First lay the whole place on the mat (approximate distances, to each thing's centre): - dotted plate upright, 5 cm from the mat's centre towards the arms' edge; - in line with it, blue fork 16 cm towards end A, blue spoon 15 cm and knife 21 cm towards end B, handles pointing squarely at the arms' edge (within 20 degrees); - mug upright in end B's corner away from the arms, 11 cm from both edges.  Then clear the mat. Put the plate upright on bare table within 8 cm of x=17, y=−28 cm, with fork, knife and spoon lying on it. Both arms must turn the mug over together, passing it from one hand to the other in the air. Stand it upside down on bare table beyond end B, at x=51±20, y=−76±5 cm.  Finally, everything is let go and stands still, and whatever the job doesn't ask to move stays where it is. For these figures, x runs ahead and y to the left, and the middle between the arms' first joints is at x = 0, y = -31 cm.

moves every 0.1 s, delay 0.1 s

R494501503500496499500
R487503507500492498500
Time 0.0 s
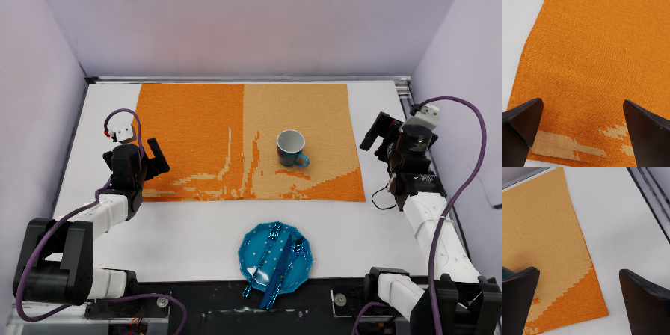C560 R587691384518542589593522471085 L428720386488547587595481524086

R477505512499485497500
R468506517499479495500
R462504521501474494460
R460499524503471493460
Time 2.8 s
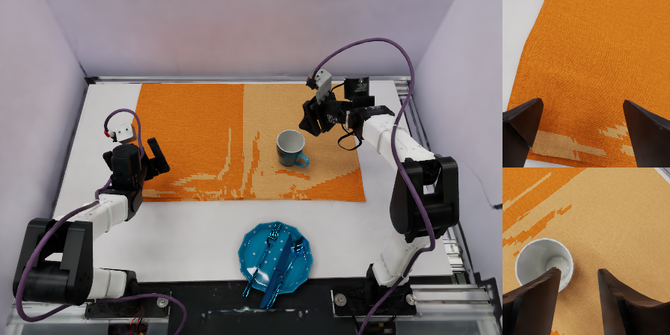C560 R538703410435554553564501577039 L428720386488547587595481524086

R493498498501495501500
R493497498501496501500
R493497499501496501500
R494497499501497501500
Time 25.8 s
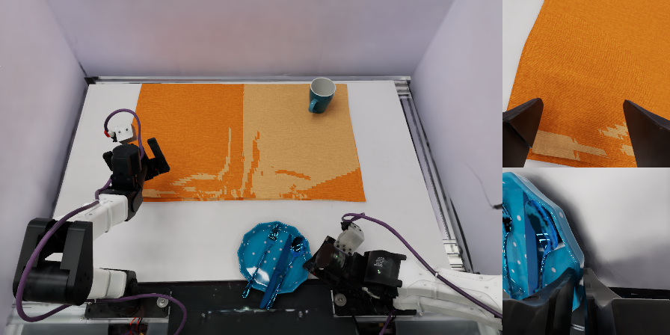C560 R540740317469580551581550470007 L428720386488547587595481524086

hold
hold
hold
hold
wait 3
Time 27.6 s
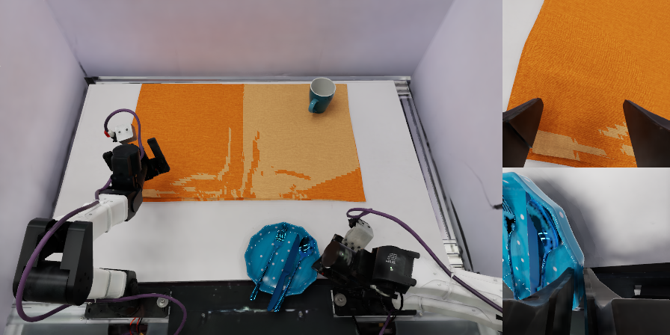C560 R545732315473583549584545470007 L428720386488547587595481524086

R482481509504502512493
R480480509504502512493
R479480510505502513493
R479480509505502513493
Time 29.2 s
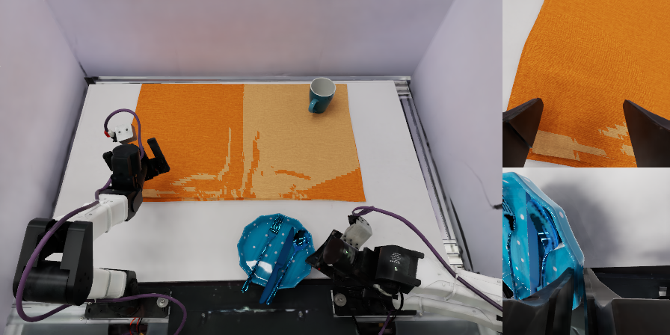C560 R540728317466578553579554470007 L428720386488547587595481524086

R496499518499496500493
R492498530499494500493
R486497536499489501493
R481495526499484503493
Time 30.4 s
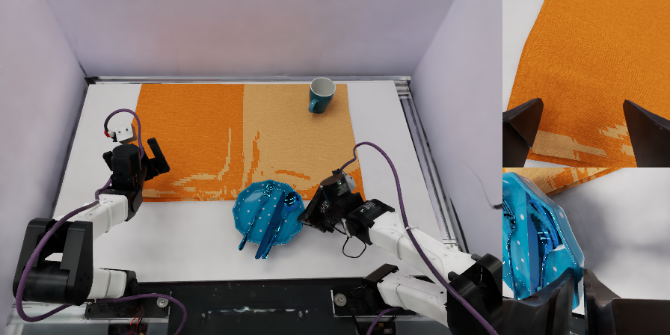C560 R536728347467582547583549473007 L428720386488547587595481524086

R478490523500484508493
R478490523500483509493
R477492529498483508493
R481493520498485508493
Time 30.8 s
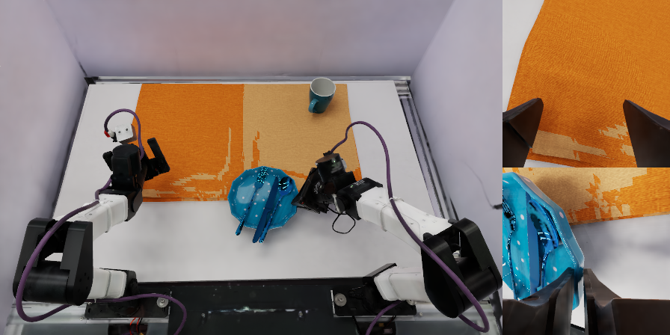C560 R532727361464581545584550479007 L428720386488547587595481524086

R481492519498485508493
R480491519497484509493
R478492525496483509493
R482494515496486509493
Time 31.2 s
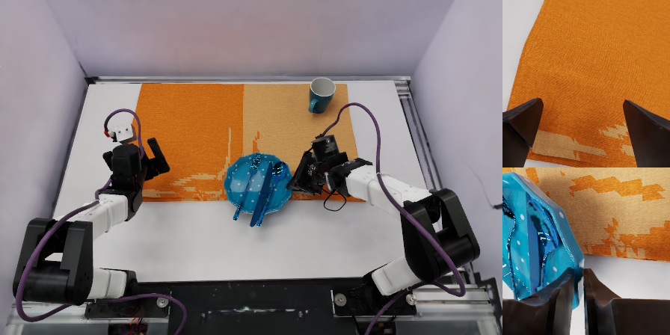C560 R529727371461580545585550483007 L428720386488547587595481524086

R483494512495486508493
R482494512494485508493
R479493521494483508493
R484494511494485508493
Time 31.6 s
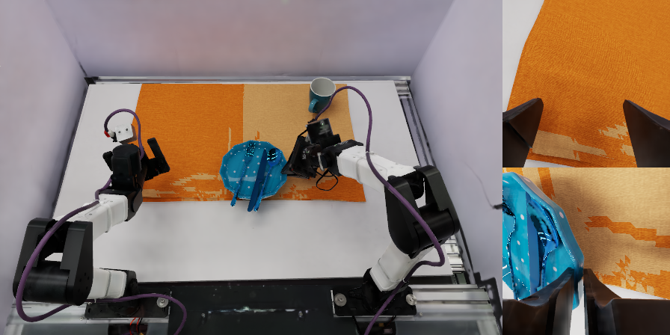C560 R525726383459580544585551488007 L428720386488547587595481524086

R486495508493485508493
R486496506491485508493
R481496514491483508493
R484496505491486508493
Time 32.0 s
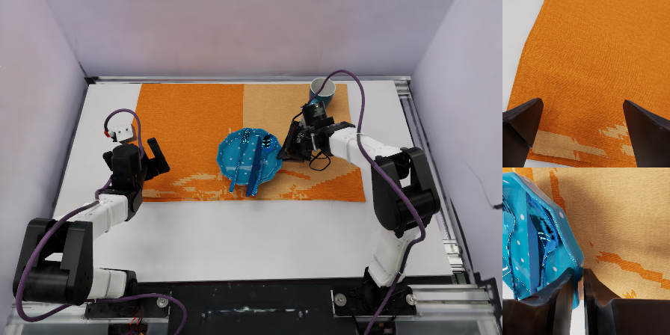C560 R522726395457579543586551493007 L428720386488547587595481524086

R486495504491486508493
R487494503490485508493
R485493505490485509493
R485496509491485509493
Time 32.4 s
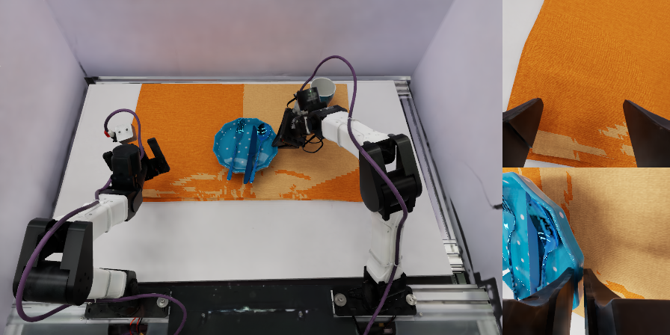C560 R519727407455579541586551497007 L428720386488547587595481524086

R487499506490485508493
R489505497490486507493
R492510489491488507493
R495512477490490507493
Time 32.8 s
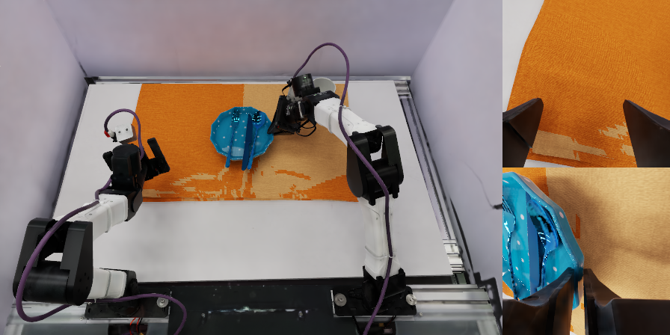C560 R517729418453579540586551501007 L428720386488547587595481524086

R496509476491491507493
R495509477492491507493
R496510479493492507493
R496513479493492507493
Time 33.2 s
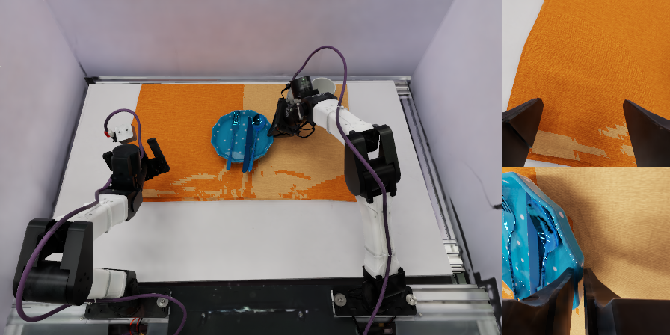C560 R517732418454579539587550502007 L428720386488547587595481524086

R497516479493492507493
R497516479493492506493
R498514480493493506493
R498511480494493506493
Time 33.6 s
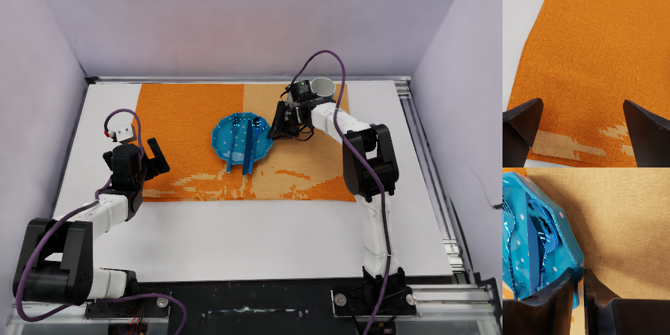C560 R516737419454579539587550502007 L428720386488547587595481524086

R498510481494493506493
R499512480493493505493
R500514479492494504493
R501514478492494504493
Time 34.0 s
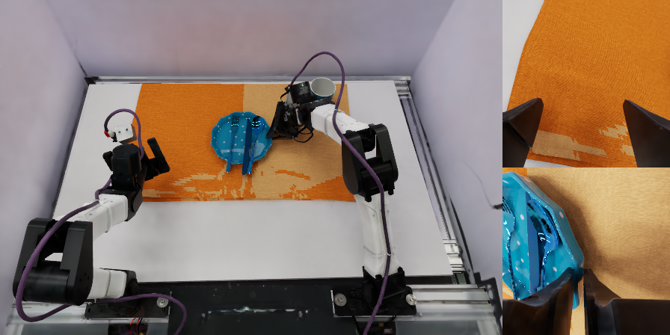C560 R516737420453578541586551503007 L428720386488547587595481524086

R501514477491494504493
R502514476491494504493
R502514475490494503493
R502514475490494503493
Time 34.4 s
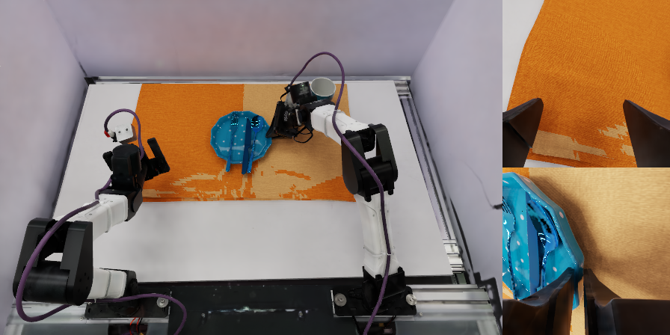C560 R516737420452577542586551504007 L428720386488547587595481524086

R502513475490494503493
R502513475490494503493
R501511476491494502493
R500508480493494500493
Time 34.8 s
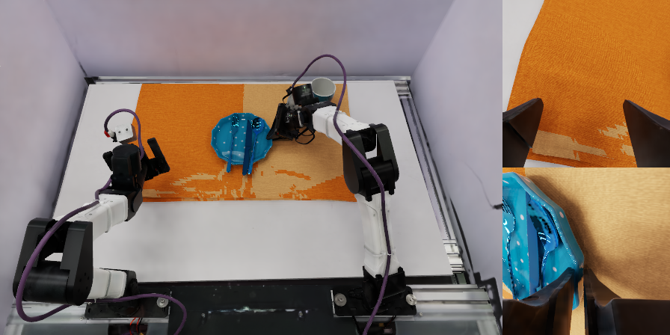C560 R516739418449577539584555503007 L428720386488547587595481524086

R499505484495495499493
R500504487496496499493
R501503490497498498493
R502503492497499498493
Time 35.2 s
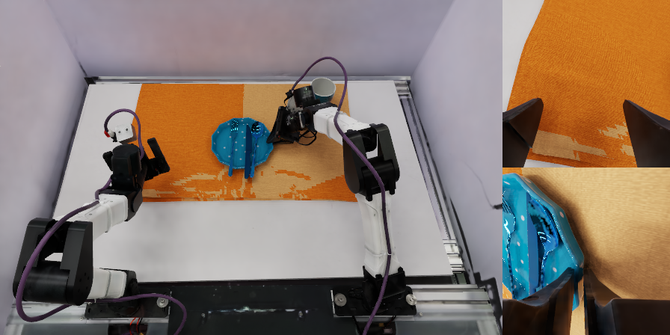C560 R516739416447577536583555505007 L428720386488547587595481524086

R502503493497500498493
R502503494497500498493
R502502495
R501502497
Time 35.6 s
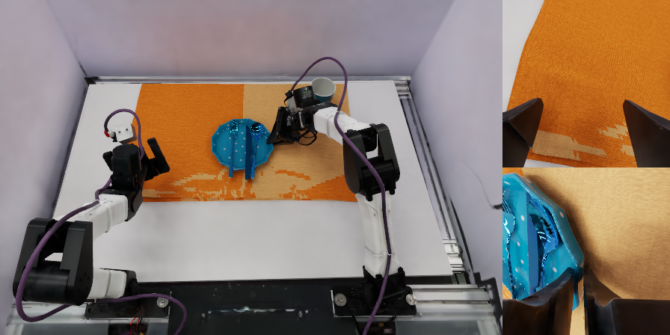C560 R516739416446577535583555506007 L428720386488547587595481524086

R501502497
R501502498
R501502498
R501502498
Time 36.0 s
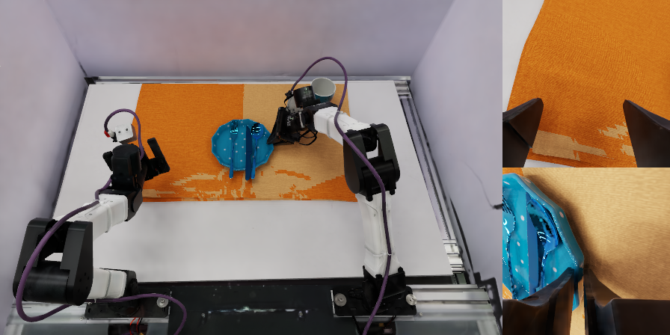C560 R516739416447577534583555506007 L428720386488547587595481524086

R501502499
R501502499
hold
hold
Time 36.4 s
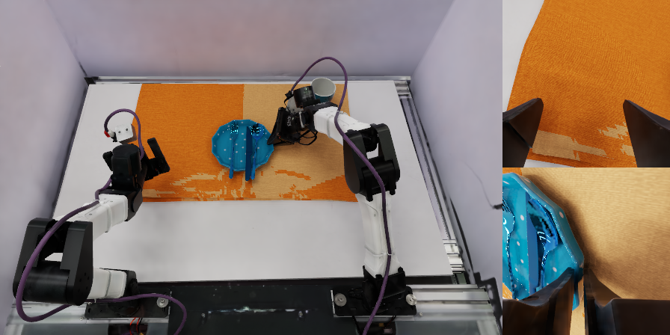C560 R517739415447578534583555505007 L428720386488547587595481524086

hold
R500502501500501500525
R500502501500501500525
R500501501500501500522
R502503505
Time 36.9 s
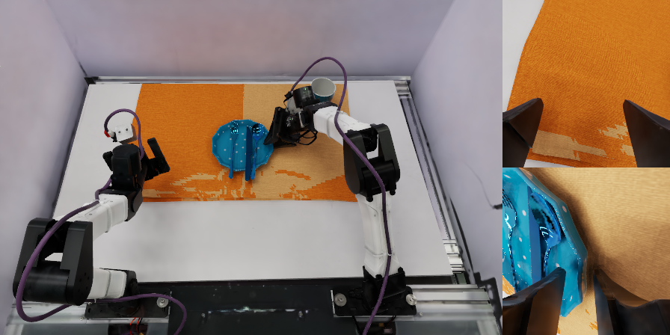C560 R516739414446578532583555504030 L428720386488547587595481524086

R502504506
R502504506
R502503506
R505494503
R509485500
R513466495502502497500
R516448492503502495500
R506445493507503490500
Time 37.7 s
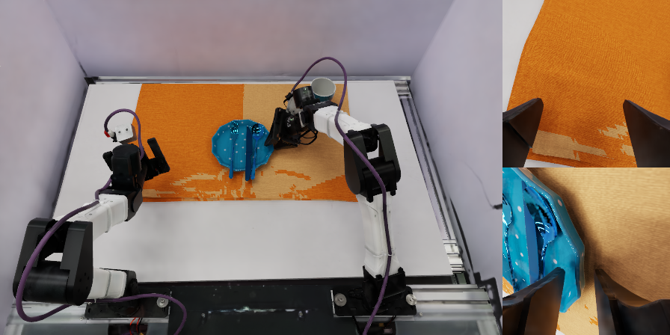C560 R518738411450581530585552501031 L428720386488547587595481524086

R494445500513504486500
R483455508517504483494
R473465510518504481494
R471472513518506481500
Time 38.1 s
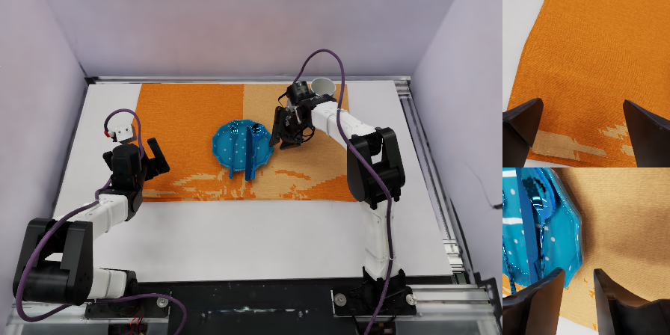C560 R517731406469589534594533501025 L428720386488547587595481524086

R477475517518508482500
R486479519515509487500
R489487519513509489500
R492493517510508491500
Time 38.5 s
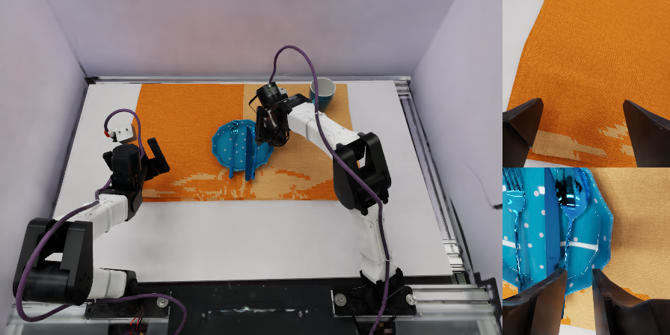C560 R511727407487588545599514501025 L428720386488547587595481524086

R490493516510507492500
R486489514510505494500
R484487513510505495500
R484486514510505496500
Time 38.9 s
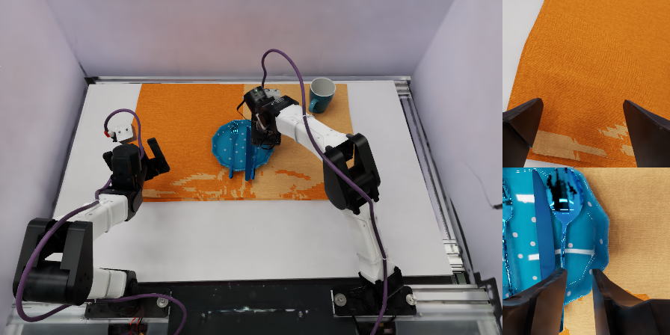C560 R510729407498588548600503498025 L428720386488547587595481524086

R485488514510505496500
R488489513509504499500
R491489512507503501500
R492487513507503503500
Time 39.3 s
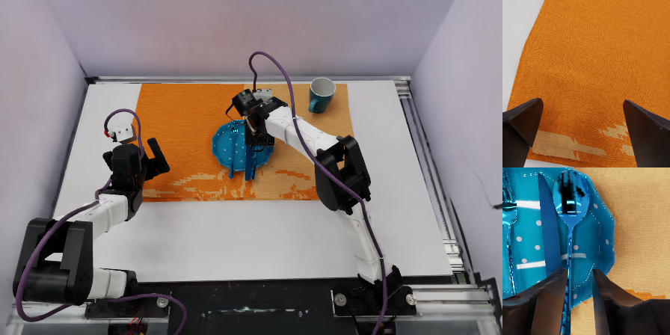C560 R508729407506586551600495496025 L428720386488547587595481524086

R492487514507502504500
R491487514507502505500
R490488514506502506500
R490488513506501506500
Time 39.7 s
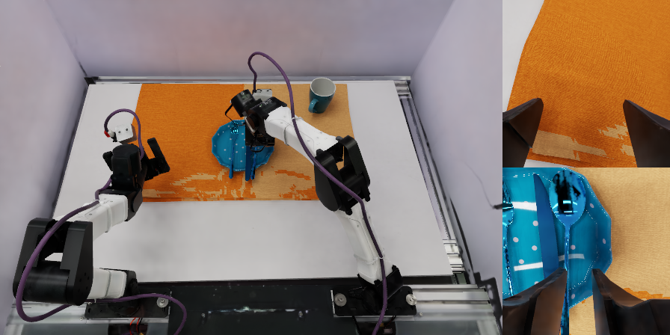C560 R508729407508585552600494495025 L428720386488547587595481524086

R490490512506501505500
R494495508504500503500
R497497504
R499498502
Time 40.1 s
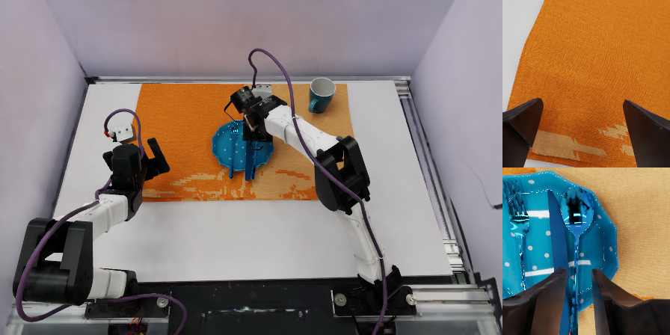C560 R506727410505583556600499494025 L428720386488547587595481524086

hold
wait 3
R502501502500501503500
R503502505500502506500
R503510506500503507500
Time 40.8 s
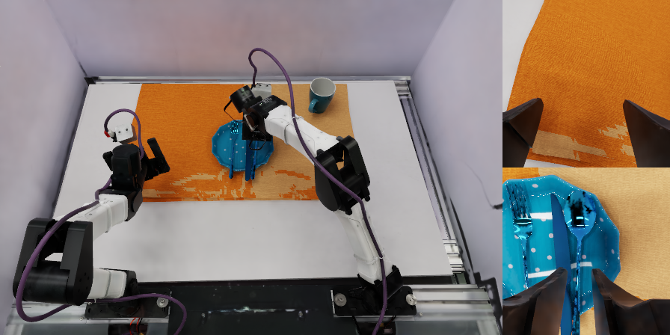C560 R506726411504582557600500494025 L428720386488547587595481524086

R503517504499502507500
R504520503499502507500
R502516503499501506500
R500513502499501506500
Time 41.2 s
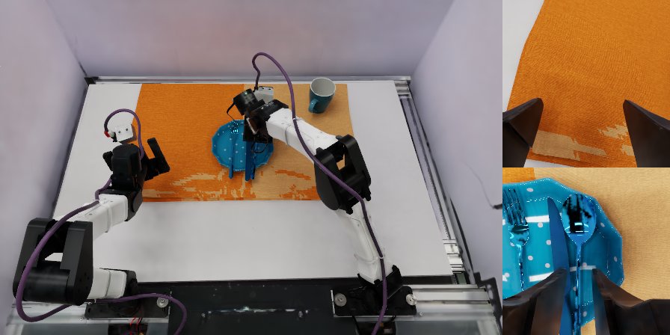C560 R506731412502582557600503492025 L428720386488547587595481524086

R499510501499500505500
R500513499499500504500
R502515498498500503500
R503515498498500502500
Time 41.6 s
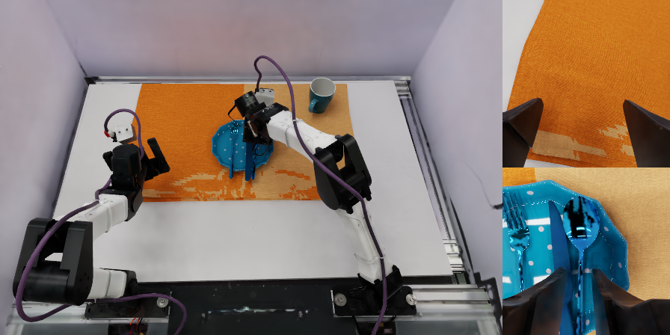C560 R506733413500581558599506491025 L428720386488547587595481524086

R502514499498500502500
R503512498497500502500
R504512497497500502500
R504512496496500501500
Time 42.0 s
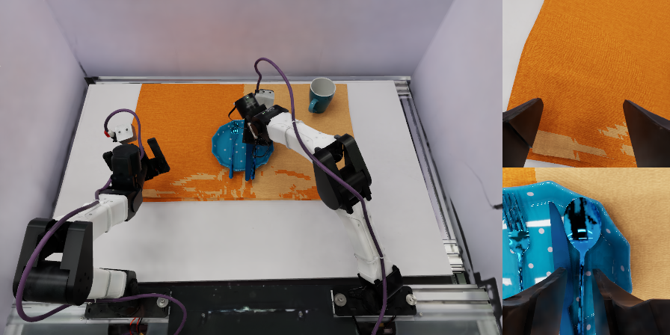C560 R505734414499581559599507492025 L428720386488547587595481524086

R504512496496500501500
R504511496496500501500
R504511496496500501500
R504510496496500501500
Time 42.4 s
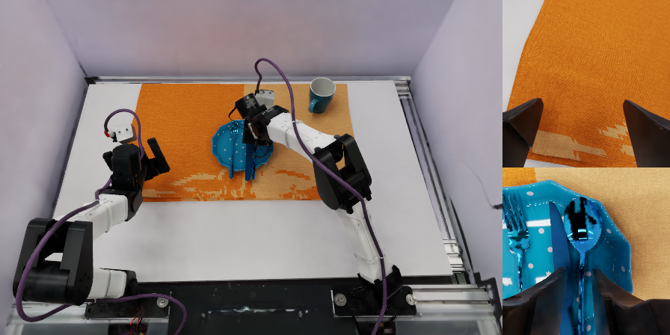C560 R505735414499581559599507492025 L428720386488547587595481524086

R504509497
R502506497
R500504498
R500503498
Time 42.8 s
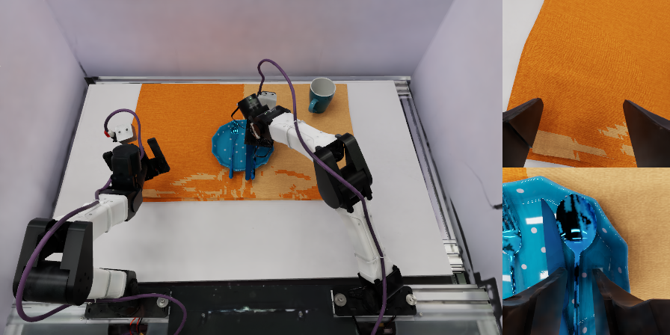C560 R506736413498582557599508491025 L428720386488547587595481524086

R500502498
R500502498
R500502498
R500502498
R500502498
R500502498
